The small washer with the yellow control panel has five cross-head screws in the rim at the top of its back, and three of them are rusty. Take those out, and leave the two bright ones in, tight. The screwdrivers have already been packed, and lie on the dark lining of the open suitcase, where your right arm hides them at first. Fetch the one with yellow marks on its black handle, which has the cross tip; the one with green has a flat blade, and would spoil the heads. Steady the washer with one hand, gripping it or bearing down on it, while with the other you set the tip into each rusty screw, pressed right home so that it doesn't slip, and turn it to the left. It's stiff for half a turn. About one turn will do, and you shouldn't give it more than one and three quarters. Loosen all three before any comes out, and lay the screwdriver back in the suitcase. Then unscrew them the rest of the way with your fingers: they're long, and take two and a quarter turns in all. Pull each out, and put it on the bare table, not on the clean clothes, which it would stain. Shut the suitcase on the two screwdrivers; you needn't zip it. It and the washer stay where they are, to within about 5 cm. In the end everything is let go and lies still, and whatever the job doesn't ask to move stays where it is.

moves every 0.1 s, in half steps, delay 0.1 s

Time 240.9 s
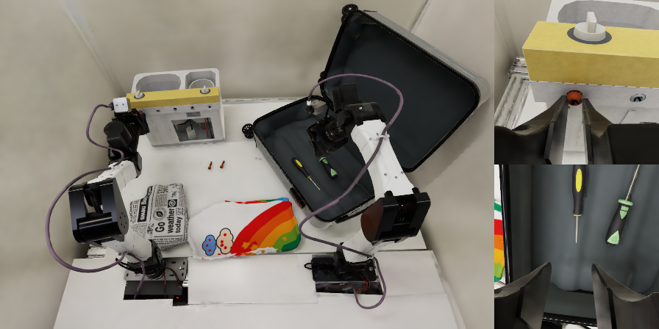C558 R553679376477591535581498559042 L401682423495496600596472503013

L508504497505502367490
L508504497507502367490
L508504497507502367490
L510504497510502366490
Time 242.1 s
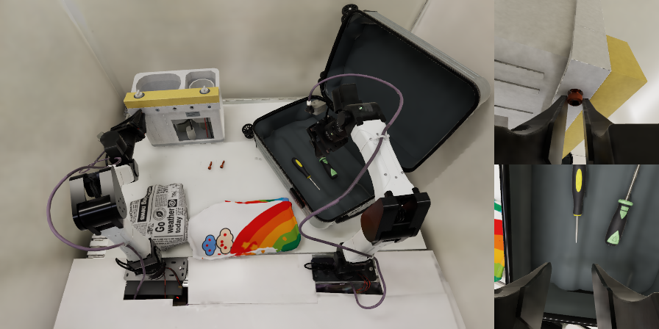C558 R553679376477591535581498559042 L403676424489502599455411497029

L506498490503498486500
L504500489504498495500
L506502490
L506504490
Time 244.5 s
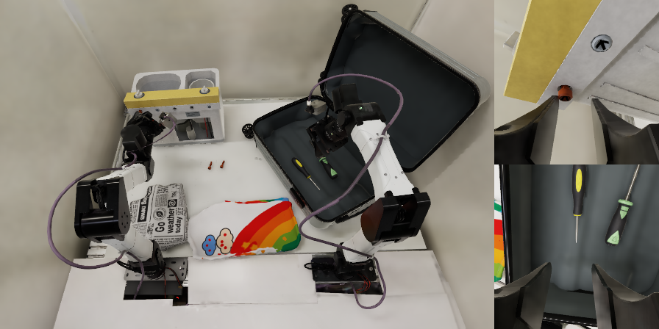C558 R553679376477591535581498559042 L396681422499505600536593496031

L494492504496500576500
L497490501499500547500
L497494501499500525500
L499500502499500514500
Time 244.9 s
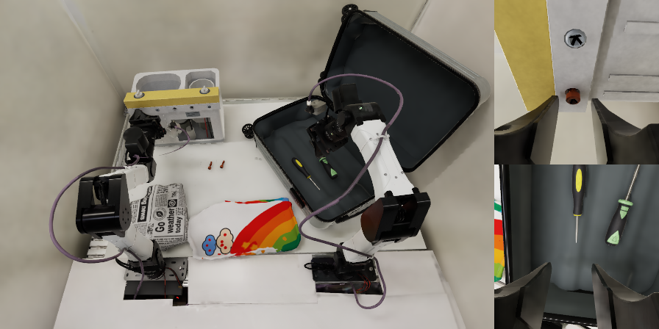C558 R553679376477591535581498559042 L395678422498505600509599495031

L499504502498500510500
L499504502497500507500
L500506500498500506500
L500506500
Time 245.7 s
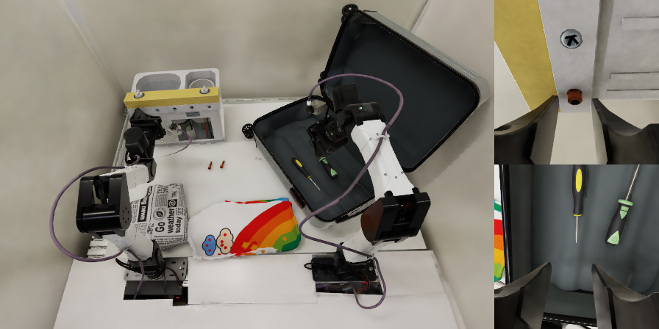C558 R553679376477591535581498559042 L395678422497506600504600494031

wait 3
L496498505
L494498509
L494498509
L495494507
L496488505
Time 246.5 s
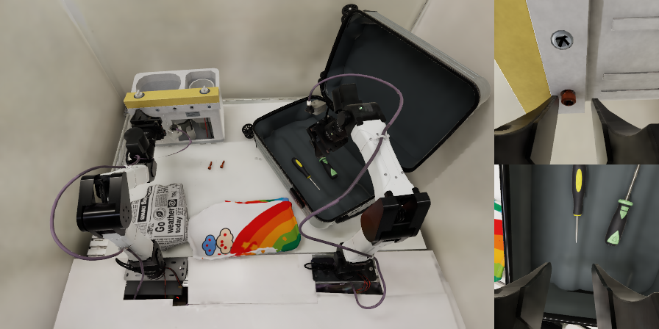C558 R553679376477591535581498559042 L395680423497507600504600493031

L496486505
L496486505
L498486506
L498486506
L498486506
L498486506
L498488506
L499492504
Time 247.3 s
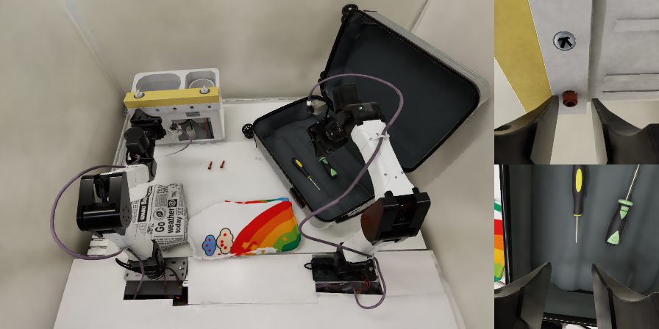C558 R553679376477591535581498559042 L395679423497506600504600494031

hold
hold
L498504499
hold
hold
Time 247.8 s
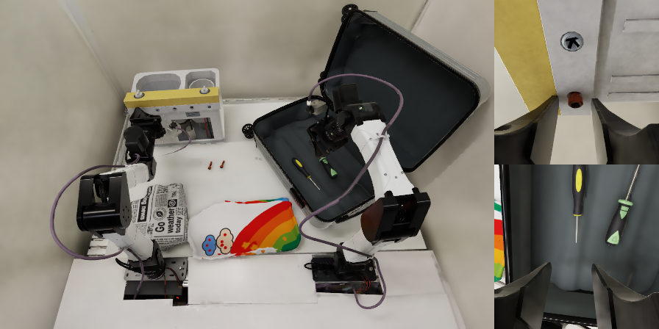C558 R553679376477591535581498559042 L394678423497506600504600494031

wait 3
L500500500500498500494
L498500499500498500494
L498500499500498500470
L498500499500498500474
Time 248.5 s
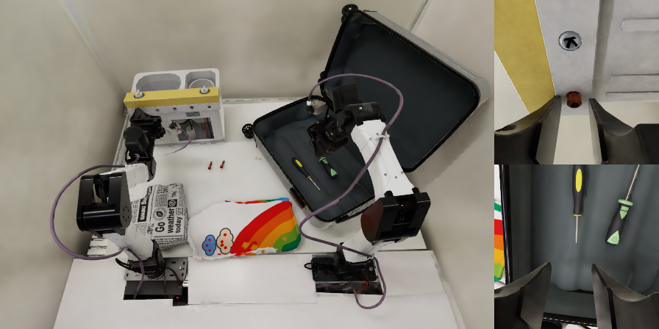C558 R553679376477591535581498559042 L394679423497506600504600494015

L498500499500498500485
L498500499500498500487
L498500499500498500487
L498500499500500500487
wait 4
L500500496502500484490
L501500492502500467490
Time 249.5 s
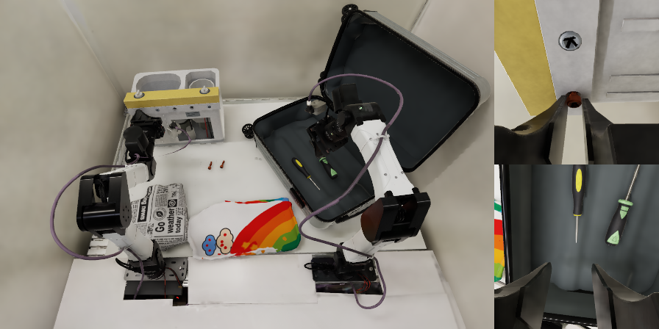C558 R553679376477591535581498559042 L394679423497506600504600494013

L499500491505498433490
L501500492506500403490
L499500491508500383490
L501502492508500370490
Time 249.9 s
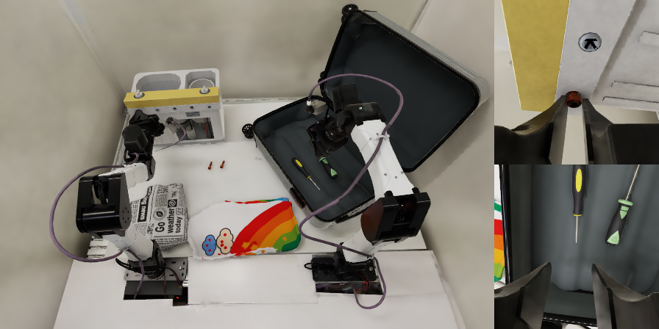C558 R553679376477591535581498559042 L395680423498503600537593497013

L501502492508500366490
L501502492507500363490
L503504493506500360490
L503504493506500360490
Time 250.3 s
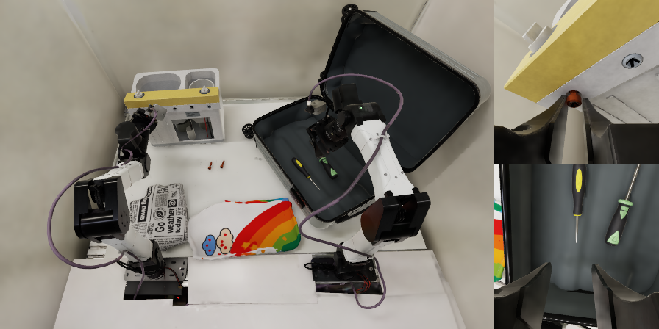C558 R553679376477591535581498559042 L397682423499500600584554501013

L503504493506500360490
L503504493506500360490
L505504493506500360490
L505504493506500360490
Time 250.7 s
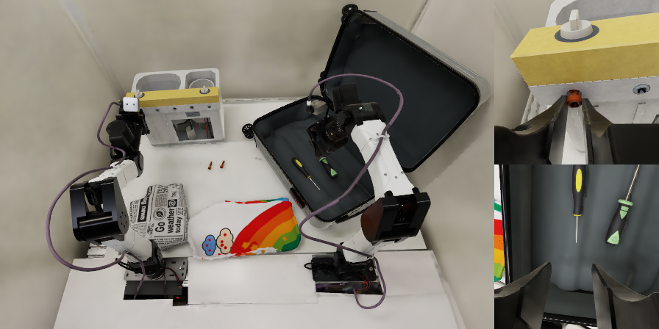C558 R553679376477591535581498559042 L399683423497497600600493503013

L504504495507500363490
L506504496508502361490
L504504495509502364490
L506504496509502364490
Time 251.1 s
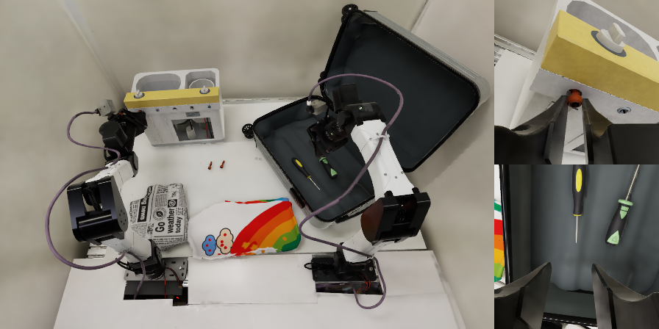C558 R553679376477591535581498559042 L402681423493497600576435503013

L506504496511500363490
L506504496511500363490
L508502497513500363490
L508502497514500361490
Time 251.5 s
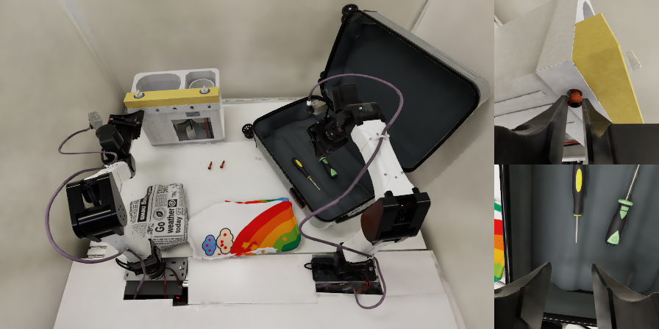C558 R553679376477591535581498559042 L403679423491499600524403502013

L508500497514498361490
L503500497514498361490
L504500491512498399490
L503498486509498435490
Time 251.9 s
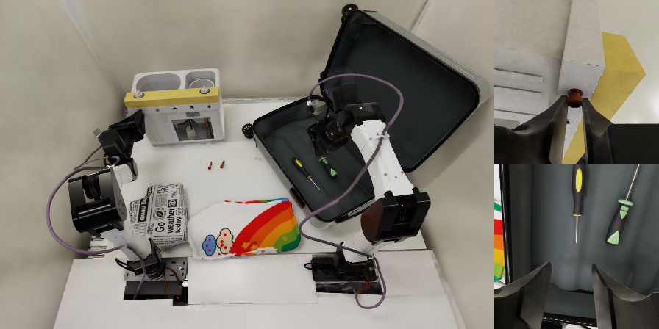C558 R553679376477591535581498559042 L403677423489502599463407498013

L504498480506498464490
L504500480505498483490
L505500481506498491490
L507500481504500495490
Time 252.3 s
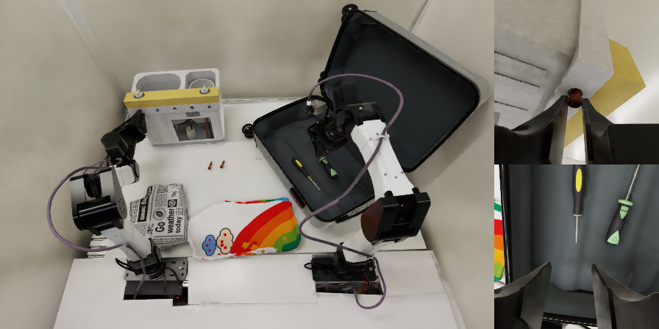C558 R553679376477591535581498559042 L403676423488503599450413497013

L507498481
L507500481
L507500481
L507498483
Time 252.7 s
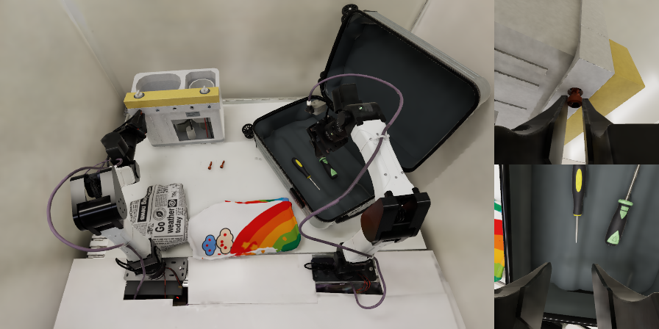C558 R553679376477591535581498559042 L403676422488502599449414495013

L506498490
L503498497
hold
L504498501
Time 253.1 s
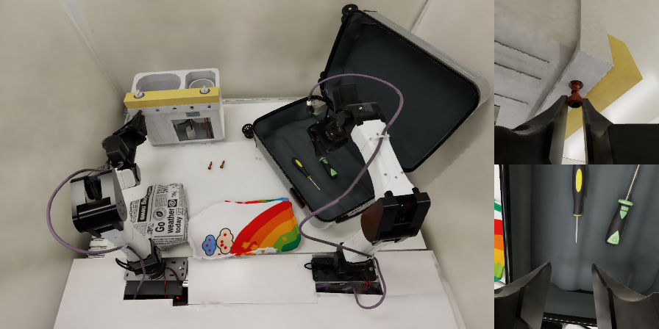C558 R553679376477591535581498559042 L403676421487501599449414495013

L504498501
L504498501
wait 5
R518486520514496493510 L503498475500502506490
R536474540527492485510 L504498452500502511490
R553458557541490478513 L509500435500502522490
R565446571550488470507 L508500432499502530490
R569432570554486466506 L500506457495498571490
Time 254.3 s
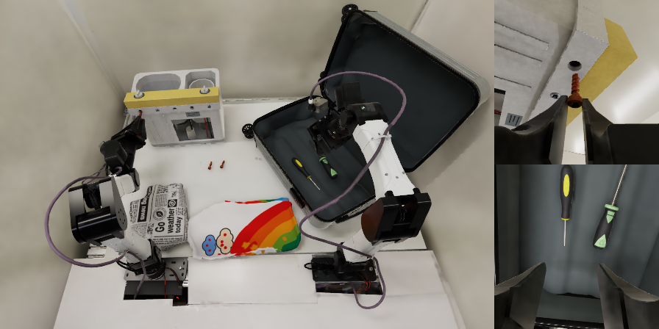C558 R558677381482588544579486560057 L405674413489499599455411495013

R570426568555486464500 L494514478490496608490
R553442551541490471500 L491522494489496594490
R554440547540492469500 L491526501486496611490
R557438546541492467500 L489520506488496624490
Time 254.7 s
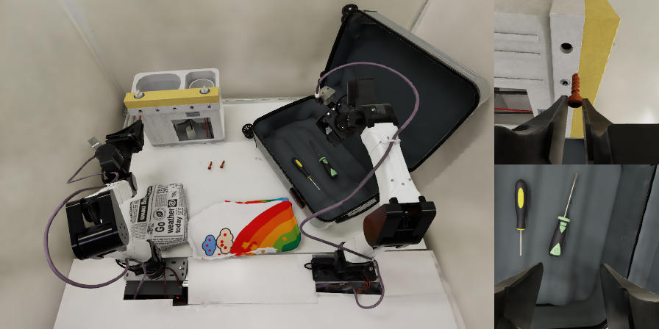C558 R565670388489579560572465560059 L406676409491497600497400497013

R548446536534494473500 L486510507491496604490
R557436535538496470500 L486496509493496616490
R559426536539496466500 L486492509493496626490
R550436531533498470500 L486496509494494607490
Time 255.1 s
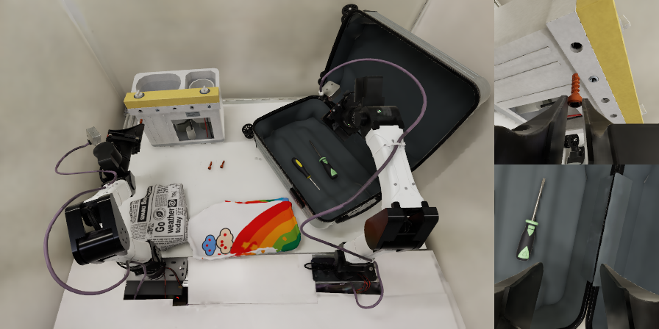C558 R571664393496571571565448556059 L405681408494498600549413501013

R555428530535500466500 L487494510494496618490
R558422527536500463500 L483496510493494626490
R553430523532500468500 L481496510493492609490
R553426519532502468500 L510500506493498577490
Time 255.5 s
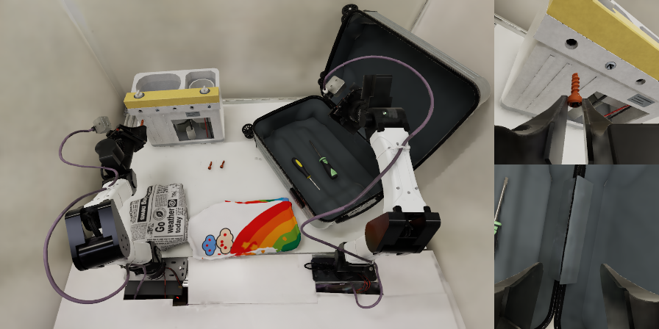C558 R578657396504561579556433549059 L405684408498498600587451501013

R550426515532504468500 L536506501491500544490
R552424514533504466500 L561516498488504525490
R543436511526504472500 L544516498490500513490
R545430507526506472500 L543526495488500508490
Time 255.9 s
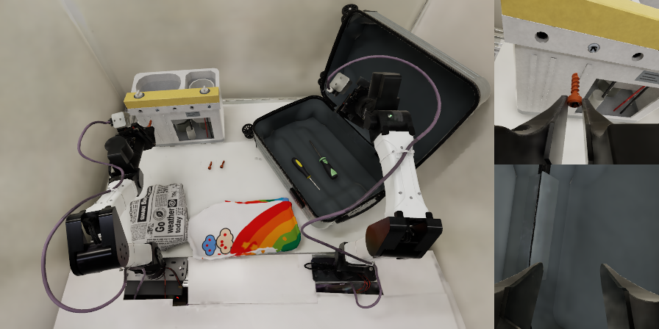C558 R584651398511551585547422541059 L415684407506501600595468495013

R545426505527506470500 L545536494484498507490
R551418503530508467500 L561544492481502505490
R543428500526508474500 L550540492483500504490
R543424495526508472500 L547542491483500504490
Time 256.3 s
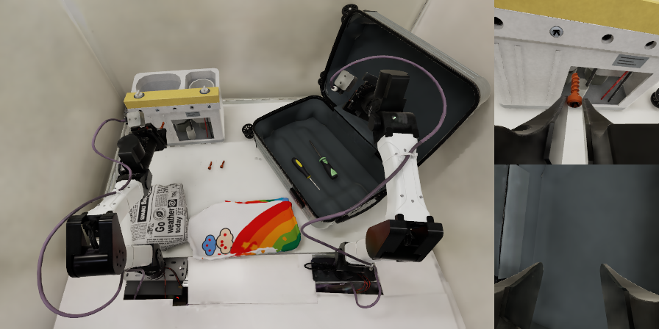C558 R589644399517542589538414533059 L426687406512506599595470490013

R543424495526510472500 L547544491483498504490
R550416492528512468500 L562546490481500505490
R542428493524510473500 L549540491483500504490
R541424488524512471500 L546540492483500504490
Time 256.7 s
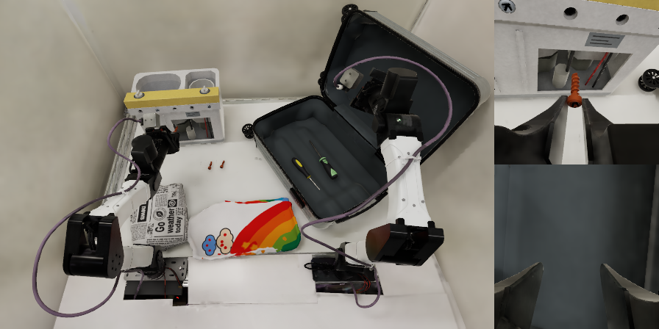C558 R594637399523532592529408525059 L437691403518513598595471487013

R541422484525512469500 L545540494483498504490
R547414480526514467500 L562540495483500506490
R540426481524512473500 L552534499485500505490
R539422479524514471500 L551534503485498505490
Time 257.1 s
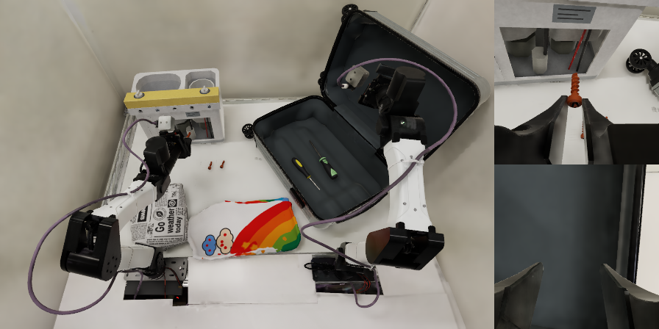C558 R599630397530522593518403518059 L447696399523520595595473482013

R539420477524514471500 L551532507486498503490
R543414472526516467500 L566530507484500502490
R537426476522514472500 L555524507487500501490
R524444482518512481500 L553526508487498501490
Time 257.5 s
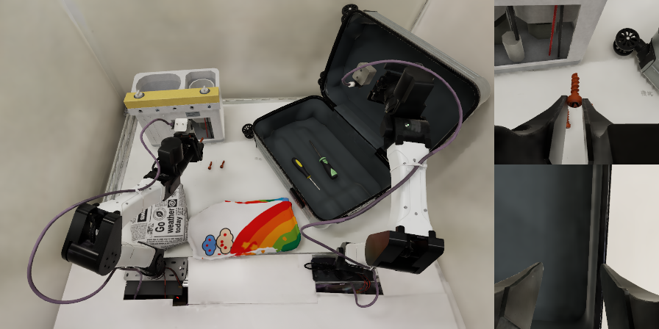C558 R604623396536512593507401510059 L457700397528527592594475478013

R513460488513508488500 L555528507485496500490
R510472491509506493500 L571532506484498502490
R510476491509506493500 L560526506487498501490
R510476491509506495500 L554532504485498500490
